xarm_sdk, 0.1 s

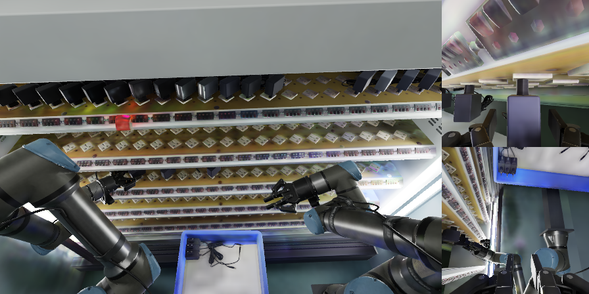R 316 -162 182, -12 86 -49, -99 -14 0, 24. L 575 434 52, 68 -66 -32, 70 72 0, 66. Camera -81 10 948, 67 0 -74, -3 -100 -2
right.set_servo_cartesian([316.4, -162.5, 181.6, -179.8, 60.7, -82.0])
right.set_gripper_position(237)
left.set_servo_cartesian([574.8, 433.5, 51.7, 179.5, 71.5, 135.3])
left.set_gripper_position(636)

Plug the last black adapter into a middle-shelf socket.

right.set_servo_cartesian([316.5, -162.5, 181.9, -179.9, 60.7, -82.1])
right.set_gripper_position(236)
left.set_servo_cartesian([570.0, 439.7, 52.9, 179.4, 71.5, 135.3])
left.set_gripper_position(637)
